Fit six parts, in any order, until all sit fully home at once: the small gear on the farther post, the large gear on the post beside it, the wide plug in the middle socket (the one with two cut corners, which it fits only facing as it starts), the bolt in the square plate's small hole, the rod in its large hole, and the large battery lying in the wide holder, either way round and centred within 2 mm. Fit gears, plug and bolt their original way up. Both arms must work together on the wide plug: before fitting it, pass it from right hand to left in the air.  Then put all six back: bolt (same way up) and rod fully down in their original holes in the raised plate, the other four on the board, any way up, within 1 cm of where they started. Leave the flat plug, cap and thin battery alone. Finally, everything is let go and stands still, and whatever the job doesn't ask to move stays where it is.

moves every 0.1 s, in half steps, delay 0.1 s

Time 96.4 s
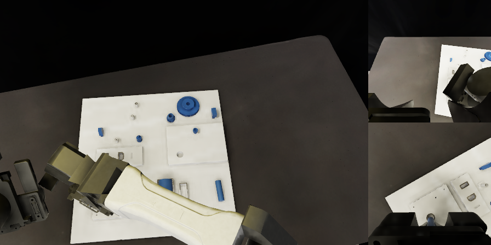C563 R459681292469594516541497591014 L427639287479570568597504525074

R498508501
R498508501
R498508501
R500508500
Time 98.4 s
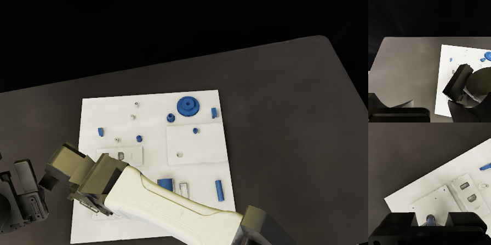C563 R459681292469594517541497591014 L427639287479570568597504525074

hold
R498502501
R497502502
R492504503
R489504506501500502490
R489504506502500503490
R492502506
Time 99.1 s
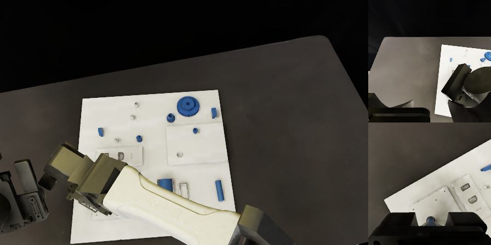C563 R458682292469594517541497591014 L427639287479570568597504525074

R490494507504500505490
R490494507502500506490
R490494507
R492496506
R495496504502500503490
R498498501501500502490
R500500500
R501502502500500500490
R503502500504500505490
R504504499504500509490
R504502499507500512490
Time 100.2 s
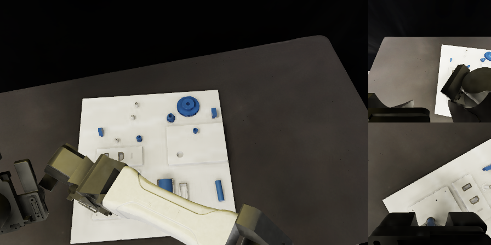C563 R458683292469594517541497591014 L427639287479570568597504525074

R504500499507500512490
R504498499506500511490
R504498499506500511490
R504498499506500511490
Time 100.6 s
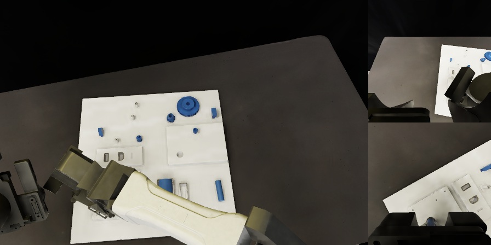C563 R458684292463591520541497591014 L427639287479570568597504525074

R504498499506500511490
R503498500503500508490
hold
hold
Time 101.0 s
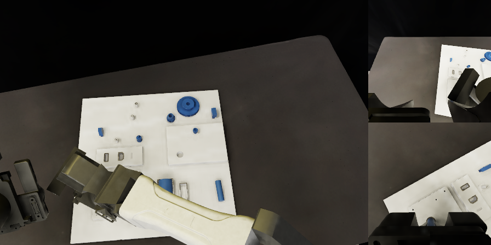C563 R459684292461589521541497591014 L427639287479570568597504525074

hold
hold
hold
hold
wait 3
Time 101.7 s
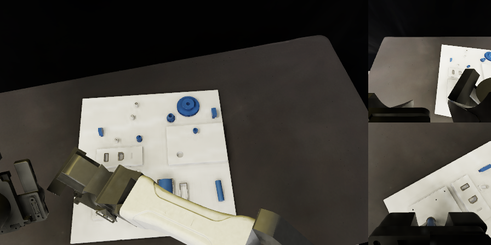C563 R459684292460589521541497591014 L427639287479570568597504525074

R503494500
R503490500
R503490500501500502532
R503490500501500502532
R502490499501500502528
R502490499501500502507
R503490500
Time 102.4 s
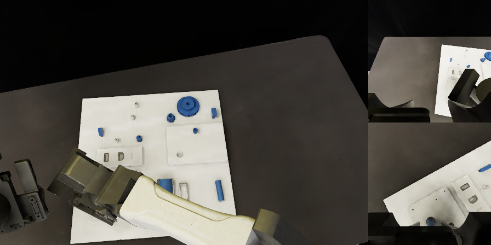C563 R459684292460589521541497591045 L427639287479570568597504525074

R503490500
R500488500
R498486501
R497470502
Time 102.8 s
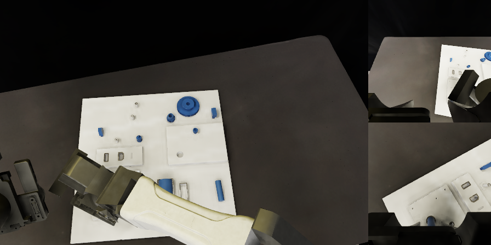C563 R459685291461590521541497591044 L427639287479570568597504525074

R497458502
R497440502
R497424502
R497412502
R500410500
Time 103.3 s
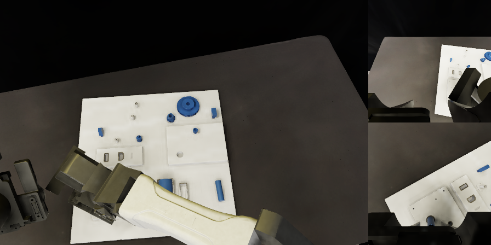C563 R458681292460589521541496591044 L427639287479570568597504525074

R508414497
R512420496
R529436506498502497500
R540448517498506497500
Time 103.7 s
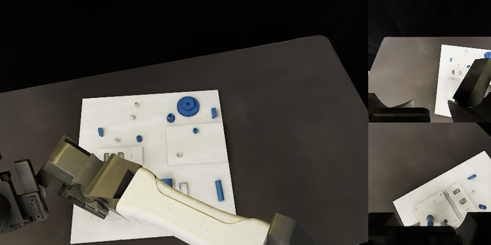C563 R457670293458588523541496591044 L427639287479570568597504525074

R559464533499514498500
R572470554498524501500
R561476542500520503500
R556482546501520504490
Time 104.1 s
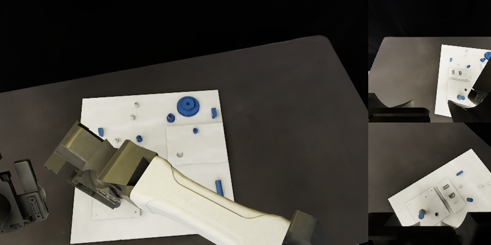C563 R464666298460588525547496588044 L427639287479570568597504525074

R552488546502522506490
R554490552502522506500
R555486561502526509500
R560482570504528512500
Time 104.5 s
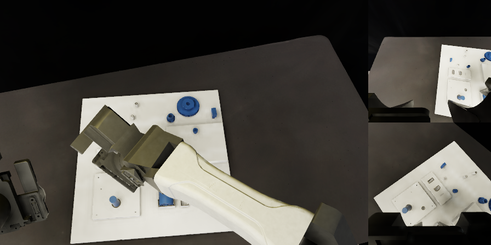C563 R473667306463588529555496584034 L427639287479570568597504525074

R560482570506530511500
R539482546504520509500
R536482545504520509500
R542484551503522510500
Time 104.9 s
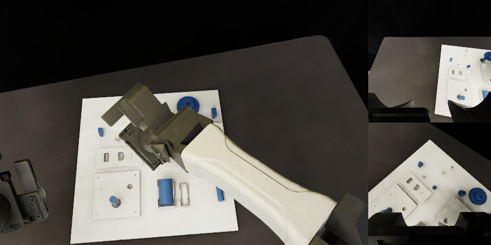C563 R483666317465587535565495576034 L427639287479570568597504525074

R553484558503526510500
R543484548503522510500
R544484549503522510500
R546484548503522510500
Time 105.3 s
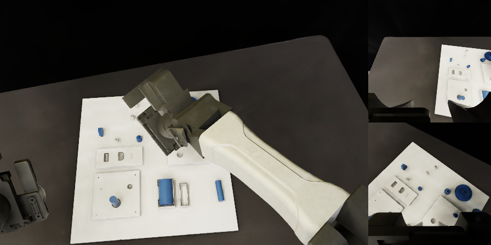C563 R491666325468586540573496568034 L427639287479570568597504525074

R550484555504524512500
R556490558504528512500
R558494562504530512500
R542508546503522510500
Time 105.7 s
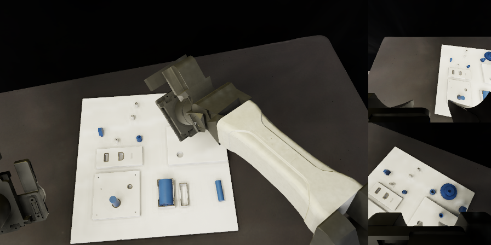C563 R500666334471584545580496559034 L427639287479570568597504525074

R524522532502514509500
R509542516500506507500
R498552507499504506500
R491540504499502506500
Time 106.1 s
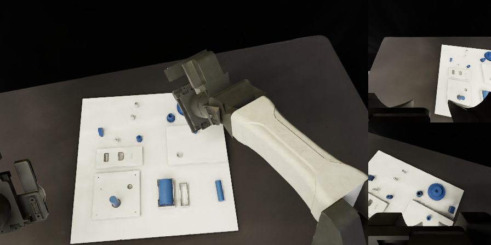C563 R506672339473584548585497553034 L427639287479570568597504525074

R489536508500502507500
R487536510502502506500
R491544504
R494540502
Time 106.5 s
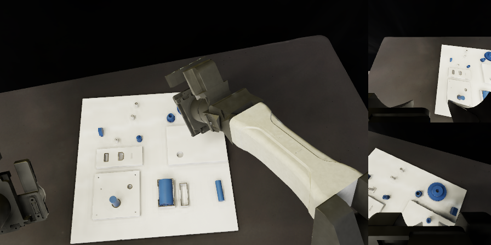C563 R506675339472582549585497553034 L427639287479570568597504525074

R492538503
R491536504
R494542502495502504500
R494544499494502502500
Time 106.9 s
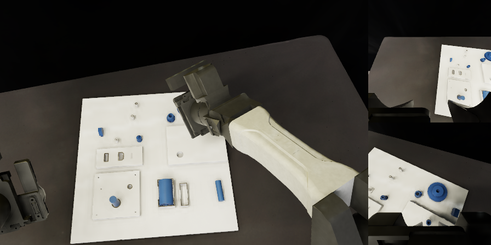C563 R505677340471581551585497553034 L427639287479570568597504525074

R496548498493502500500
R496548498491502502500
R496544498491502502500
R496542495491502502500
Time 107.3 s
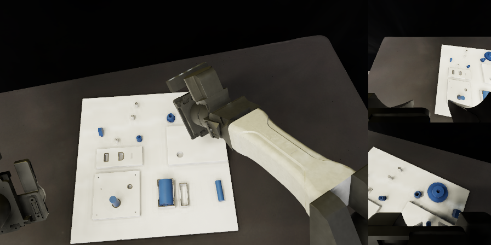C563 R505679340471581551585497553034 L427639287479570568597504525074

R496536495491502502500
R496534495491502502500
R496532495491502502500
R496532495491502502500
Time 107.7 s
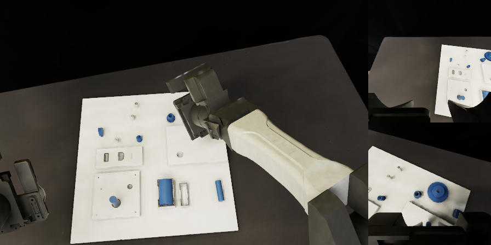C563 R505680340471581551585497553034 L427639287479570568597504525074

R496530495490502500500
R496520495493500500500
R498506497
R496494498
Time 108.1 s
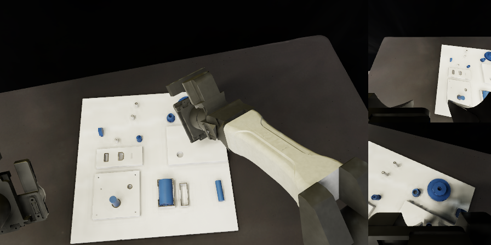C563 R505685340472583549585498552034 L427639287479570568597504525074

R496492498
R496492498
R497492500
R498492501
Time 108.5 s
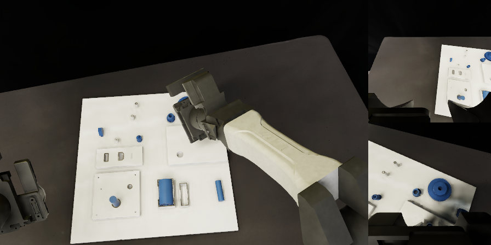C563 R505685339472583548585499552034 L427639287479570568597504525074

R498492501
R500492500
R500494500
R501494502
R501494502
R498494501
R498492501
R500494503
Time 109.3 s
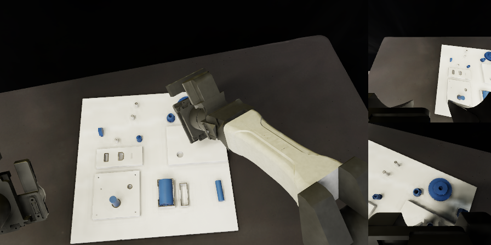C563 R505685339472583548585499552034 L427639287479570568597504525074

R501496502
hold
hold
R500498500502500499467
R500498500502500499467
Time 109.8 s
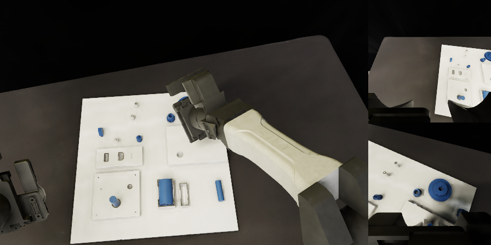C563 R505684339471583548585499552027 L427639287479570568597504525074

R501498502500500500481
R504498502502502499491
R501498502502502499491
R500500500502500499491
hold
R501494502
R501488502503500500491
R503482500
R502476499504500502491
R502470499505500504491
R502462499505500504491
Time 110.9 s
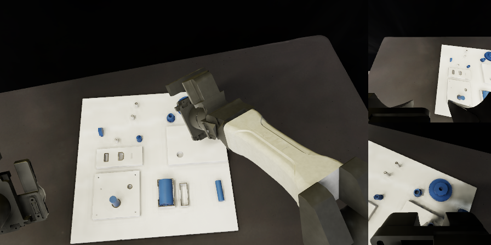C563 R505683339471583548585499553010 L427639287479570568597504525074

R502456499505500504491
R500454497
R500438500
R498424501500500500491
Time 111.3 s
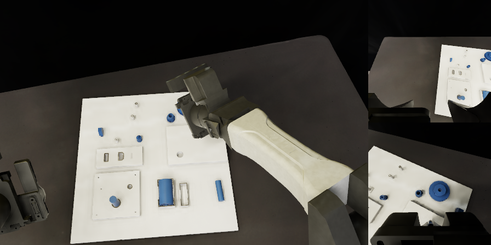C563 R505679339470582549585499553010 L427639287479570568597504525074

R496418498
R494422489496500498491
R478450464494494495491
R462472441490486493491
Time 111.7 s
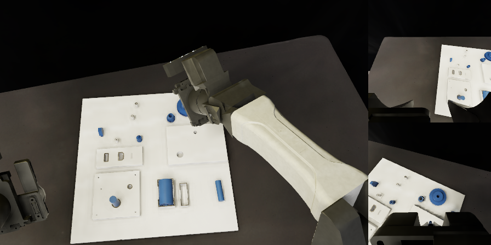C563 R503665342469580551585499553010 L427639287479570568597504525074

R443498423488480491491
R435506419490478490491
R434504427492478493491
R437502435495480494491
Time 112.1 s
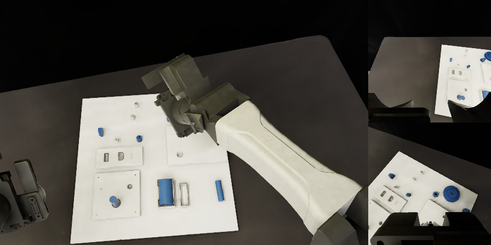C563 R494665331467584543579499562010 L427639287479570568597504525074

R436504440496480495491
R435510439495480494491
R455514456495486494491
R454522454494486492491
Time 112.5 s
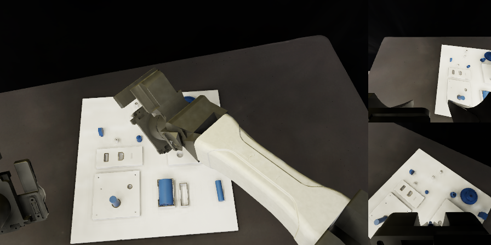C563 R482662320462584538570499571010 L427639287479570568597504525074

R450534452493486490491
R440540442492482489491
R452542451492486489491
R453544450492484489491
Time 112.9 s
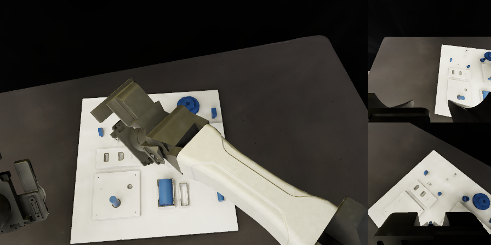C563 R475662313459584535564499577010 L427639287479570568597504525074

R453544453490482487491
R456542461492484489491
R456552458493486490491
R465562456494488489491
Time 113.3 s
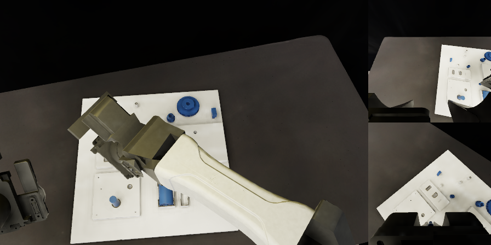C563 R468663307458586531558499581010 L427639287479570568597504525074

R477558469494492489491
R487568482494496492491
R495574494494500492491
R496578498495500494491
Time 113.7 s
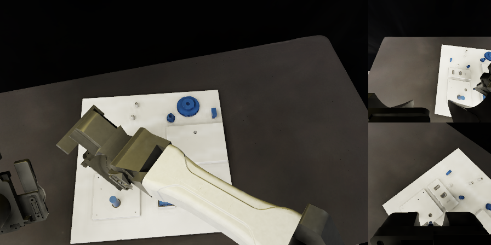C563 R465666303458587528555499584010 L427639287479570568597504525074

R494574499496500495491
R493570500
R491566502
R491566502
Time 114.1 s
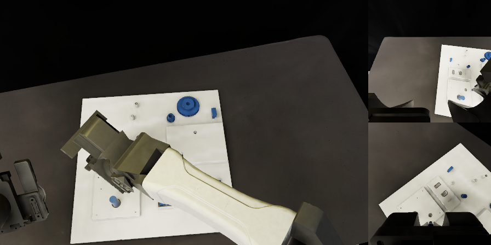C563 R466670302459587527555499584010 L427639287479570568597504525074

R491562502
R493566500
R494566499496500495491
R496562498496500495491
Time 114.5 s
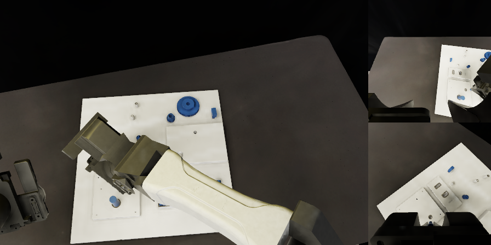C563 R465672303459587528555499584010 L427639287479570568597504525074

R496558498496500495491
R496554498496500495491
R496550498496500495491
R496550498498500494491
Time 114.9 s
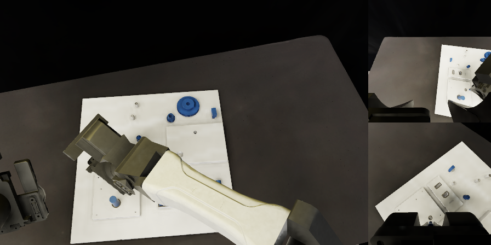C563 R465673303459587528555499584010 L427639287479570568597504525074

R498550497496500495491
R499546496496500495491
R500530497
R496508498
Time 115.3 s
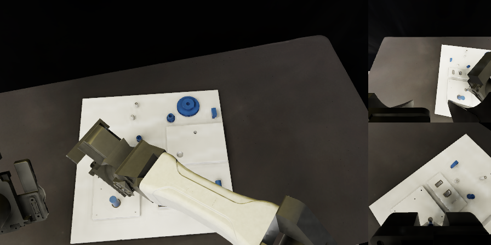C563 R465680302461588526555499584010 L427639287479570568597504525074

R493492500
R494490499
R499492498
R500494500
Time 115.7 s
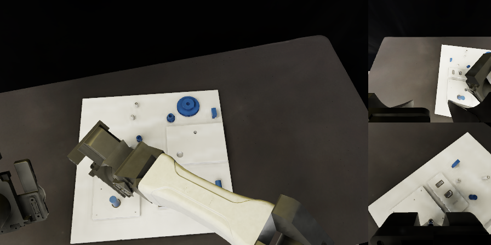C563 R465681302461588526555500584010 L427639287479570568597504525074

R500494500
R502494499
R502494499
R500494500
R502494499
R502494499
R500494500
R500494500
R502494499
R500494500
R502494499
R501494502
R503500500500498497491
R503506500500496497491
R503506500
R503510500
R503512500
R504514499
R504516499499496496491
R503516500499496496491
R501514502
R501514502
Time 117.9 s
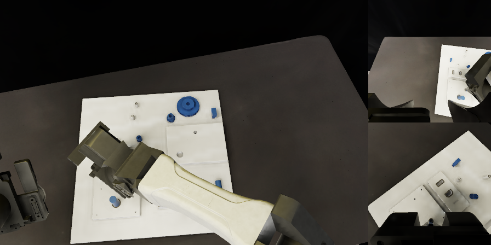C563 R465681302461588526555500584010 L427639287479570568597504525074

R500514500
R501514502
R501514502
R500514500
R500514500
R500512500
R500512500
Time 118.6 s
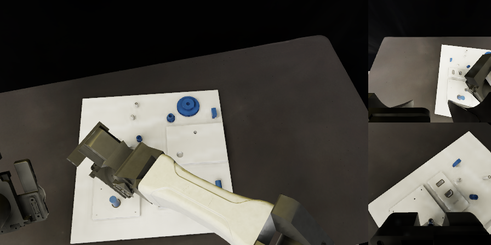C563 R465681302461588526554499584010 L427639287479570568597504525074

R500512500
R500510500
hold
hold
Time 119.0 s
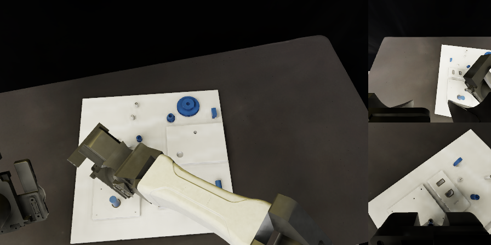C563 R465682302462589525553499585010 L427639287479570568597504525074

hold
R498504501
R497504502
R494504502
R492504503501500502491
R495504504
R495504504
R495504504
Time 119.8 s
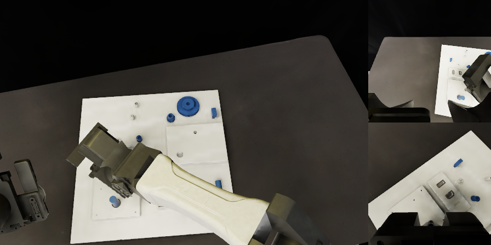C563 R465683303462589525553499585010 L427639287479570568597504525074

R494500505502500503491
R495498504
R495500504
R497500502501502502491
R500502500
R500504500500502500491
R502504499
R503506498502502503491
R505508496506502508491
R506508495506502511491
R506508495507502512491
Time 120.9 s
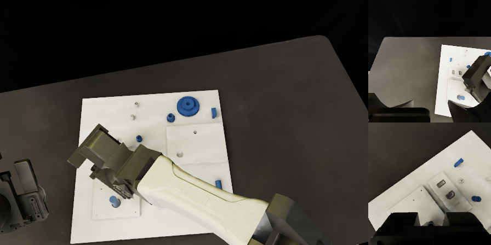C563 R465684303460588526553498585010 L427639287479570568597504525074

R506508495506502511491
R505506496506502511491
R505504496504502509491
R505500496503502508491
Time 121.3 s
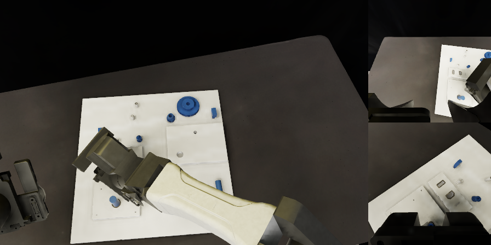C563 R465685303455585529553498585010 L427639287479570568597504525074

R505498496504502505491
R505498496
R505498496
R505498496
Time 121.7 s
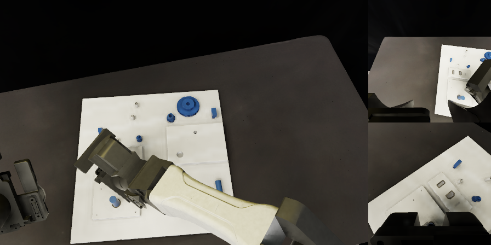C563 R465685303454584530553498585010 L427639287479570568597504525074

R505498496
R505498496
R505498496
R505498496
R505494496
R505490496
R505490496502502503525
R505490496502502503525
R505490496501502502523
R503484498
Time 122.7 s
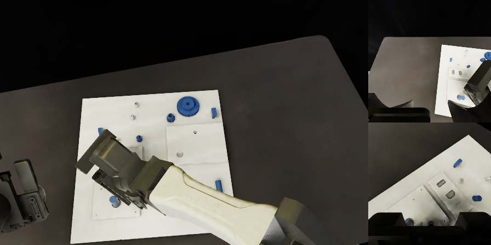C563 R465685302454584530553498585034 L427639287479570568597504525074

R502482499
R502484499
R503484500
R503472500
R501458502
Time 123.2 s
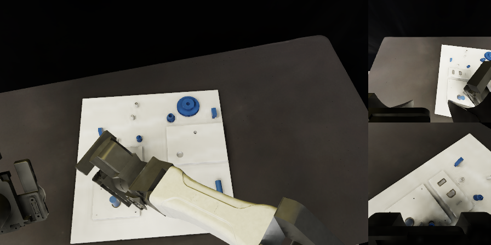C563 R465686302455584530553498585035 L427639287479570568597504525074

R500442503
R501432502
R502424506
R506422511
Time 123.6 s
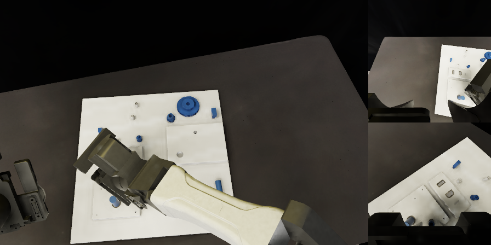C563 R465682302454584530553498585035 L427639287479570568597504525074

R517434527504506505500
R530450540506510508500
R544464559510516510500
R558476579512522513500
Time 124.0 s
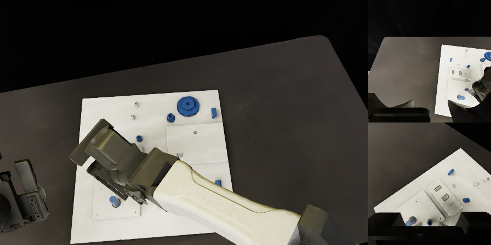C563 R465674304452581533554498584035 L427639287479570568597504525074

R549484576512520513500
R542484581516520515500
R537480584519520519500
R541476589521522522500
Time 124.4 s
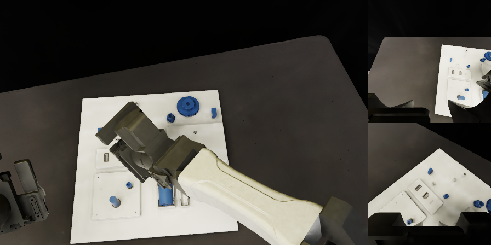C563 R475675316453577542564498577035 L427639287479570568597504525074

R543470595522522523500
R545468601524524522500
R543466602524524522500
R543470598525524524500
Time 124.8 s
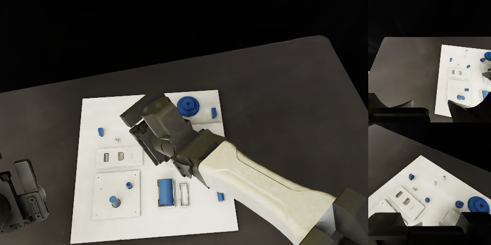C563 R482675327452571552572497570035 L427639287479570568597504525074

R542472593525524524500
R535476578521522522500
R530482570519518519500
R522490561515514514500
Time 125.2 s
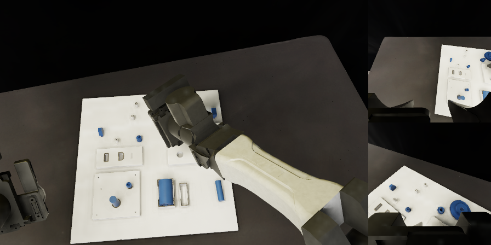C563 R488674339453562563579498562035 L427639287479570568597504525074

R517498547510510510500
R514516532505506506500
R511534522
R510546513
